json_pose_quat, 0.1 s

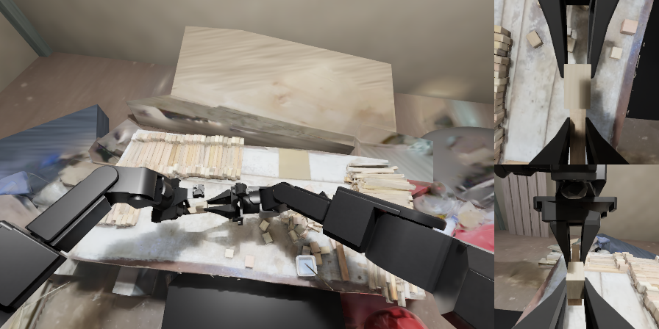R 418 131 189, -9 100 1, 100 9 0, 16. L 412 193 175, 3 -33 -94, -100 -9 0, 15. Base. Camera 217 28 756, 51 0 -86, 1 -100 1
{"right": {"position": [0.418, 0.131, 0.189], "rotation": [0.525, -0.474, -0.518, -0.481], "gripper": 0.016}, "left": {"position": [0.412, 0.193, 0.175], "rotation": [0.116, 0.728, -0.664, 0.124], "gripper": 0.015}, "base": [0.000, 0.000, 0.000]}

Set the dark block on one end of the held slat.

{"right": {"position": [0.418, 0.131, 0.184], "rotation": [0.524, -0.476, -0.518, -0.480], "gripper": 0.000}, "left": {"gripper": 0.000}}
